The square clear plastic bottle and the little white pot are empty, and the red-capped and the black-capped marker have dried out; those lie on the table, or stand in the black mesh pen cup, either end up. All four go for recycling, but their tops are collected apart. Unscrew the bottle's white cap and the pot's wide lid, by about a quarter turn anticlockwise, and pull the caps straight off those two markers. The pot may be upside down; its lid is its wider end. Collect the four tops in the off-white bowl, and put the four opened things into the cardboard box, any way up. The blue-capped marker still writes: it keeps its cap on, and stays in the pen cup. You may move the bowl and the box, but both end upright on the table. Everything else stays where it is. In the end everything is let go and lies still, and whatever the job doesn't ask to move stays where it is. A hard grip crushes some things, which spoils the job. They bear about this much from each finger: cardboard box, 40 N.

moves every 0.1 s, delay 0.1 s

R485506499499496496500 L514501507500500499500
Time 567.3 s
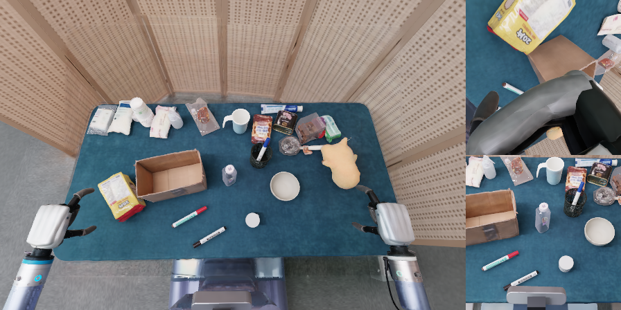C568 R595661272452577543502452588103e613592196 L391661269548578540502454589103e373591198

R470512498497491491500 L528501513501500498500
R448519496495484486500 L548501522503500493500
R438522495494481482500 L558503527504498490500
R431523494493479482482 L565503529503499489477
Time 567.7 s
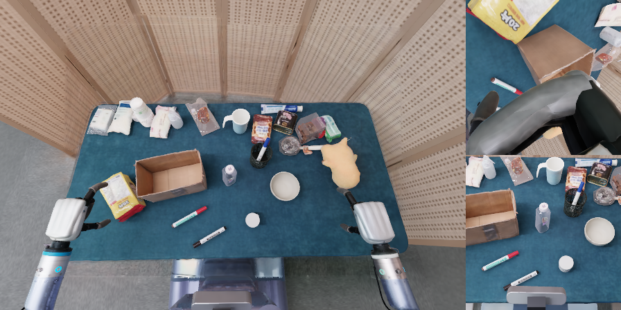C568 R581667271462586533480458588103e612593199 L404662275549576543500451587103e374596201

R433523494492478481482 L564502529503499489477
R433524492491477482487 L564501529503499490486
R434526491490476483500 L565501528502499491500
R438525491490478484500 L560499526502499494500
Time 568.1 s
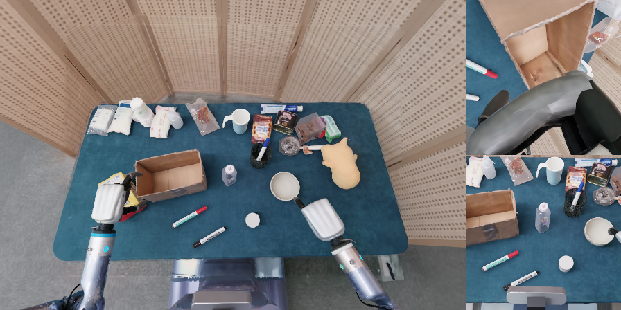C568 R555676268482597514443478579084e611594210 L428664287556568547492448585078e378614208

R443523492491480486500 L555499523501500495500
R457517493493486491500 L541499517500500496500
R470512494495491495500 L528499512
R486506497498496498500 L513500506
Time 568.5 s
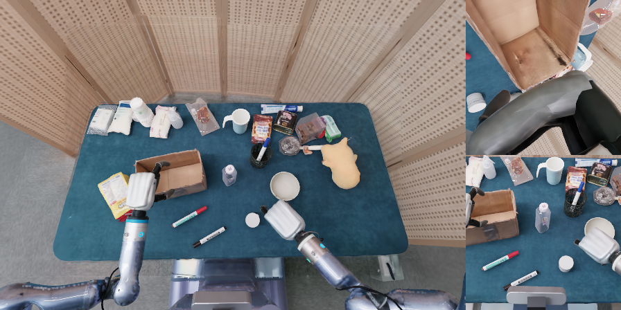C568 R535684265499600502423498564082e606597223 L447664295559565548489448585077e386627216

R494502499 L505499502
hold
hold
hold
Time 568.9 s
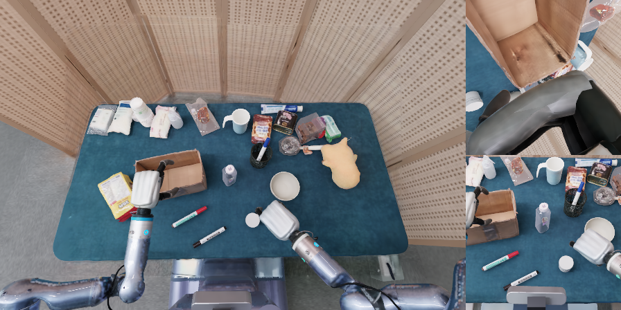C568 R533685265500600500421499562082e604600226 L450664296560565548489448585077e388629218

R494507500
R487514500
R474524500
R466532501
R467535498
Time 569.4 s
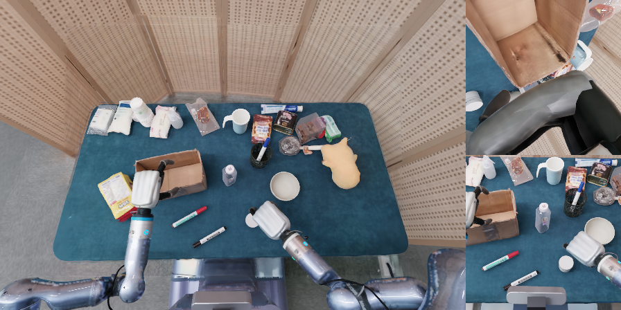C568 R527693266501600501421500562082e601609229 L450664296560564548489448585077e388629218

R474534497
R487527498
R495520498
R499510499500500500460
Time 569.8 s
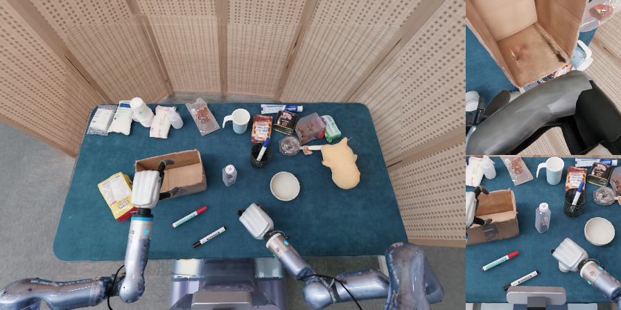C568 R518705265500600501422499562082e593623230 L450664296560564548489448585077e388629218

R499504498499500500460
R499501499499500500460
R500501499499500500460
R500501498500500500460
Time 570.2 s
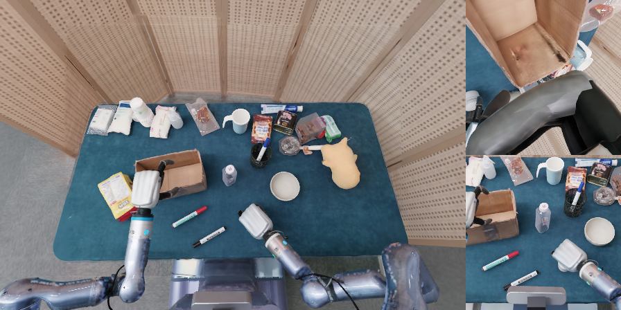C568 R518706265500600500422500562058e593624230 L450664296560564548489448585077e388629218

hold
hold
hold
hold
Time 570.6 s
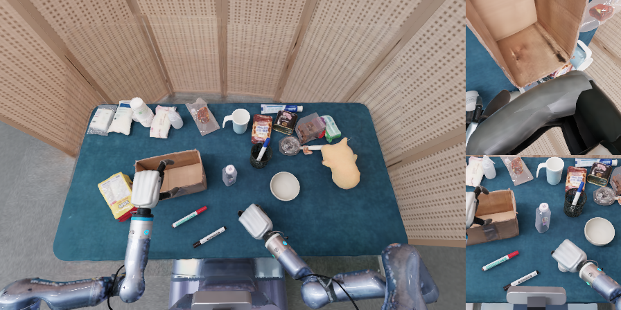C568 R518706265500600501422499562058e593624230 L450664296560564548489448585077e388629218

R501492499499501501490
R501484499499502502490
R496475507497508508490
R492471514495514514490
R487467520493518519490
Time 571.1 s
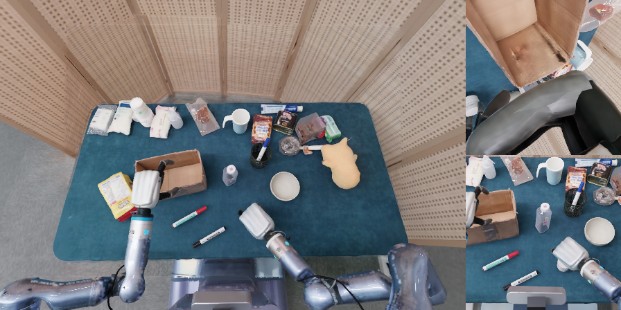C568 R517700265491600496427497568058e594622230 L450664296560564548489448585077e388629218

R484466523492519521490
R481464527492520521490
R479465527492520521490
R473463528491520522490
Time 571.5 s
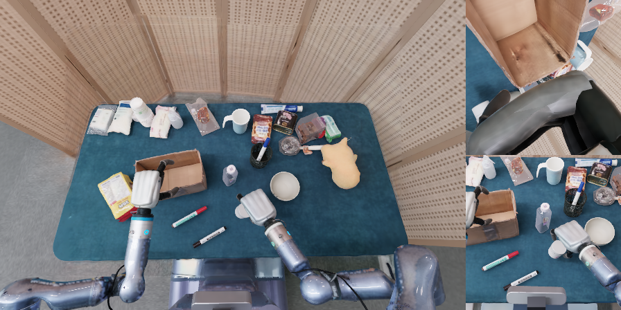C568 R510687274461592490450488586058e593623230 L450664296560564548489448585077e388629218

R470463530491520522490
R467464534491520522490
R466466535491520521490
R468471536490520521490 L510500505
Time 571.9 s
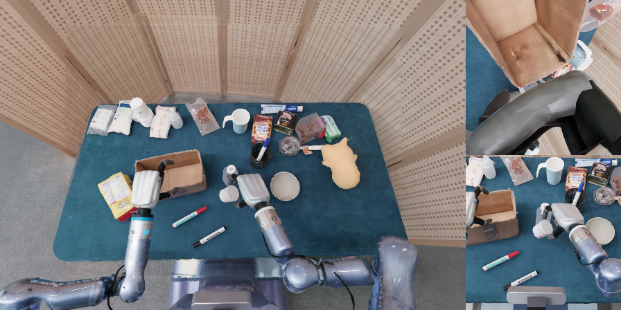C568 R498673286433574494480490598058e584628236 L450664296560564548489448585077e389630218

R470476534490519522490 L520501510
R476481531491518519490 L529501513502499497500
R479483528492516517490 L531501514503499495500
R485487521494512513490 L525501511502499497500
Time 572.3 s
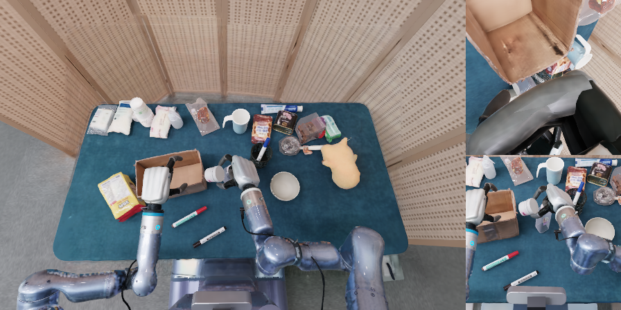C568 R487665300415552506508502600058e570633241 L458664300561562549487447584077e394635222

R490491515496508509490e486492512 L516501509
R495495508498504504490e495490510 L507501505
R499496503 L502501502
R501498501
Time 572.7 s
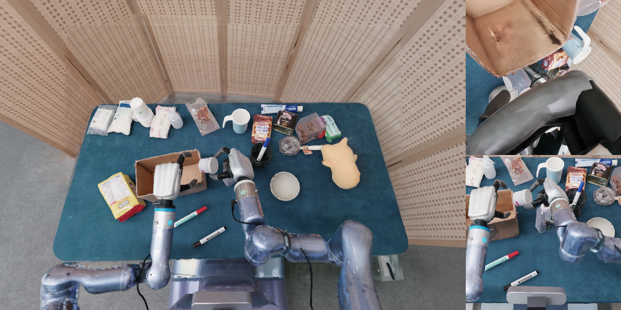C568 R484662305411543511517509598058e564632244 L464664303561561550485446583077e400639224

R501497502
R501497502
R501497502
R501498501
hold
